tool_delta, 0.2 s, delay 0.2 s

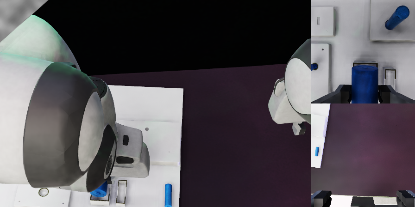R 272 665 478, 1 100 -4, 99 0 12, 78. L -112 909 522, 0 100 0, 100 0 -5, 32. Camera 968, 0 79 62, 100 0 0

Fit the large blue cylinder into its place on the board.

L500501513500500500468
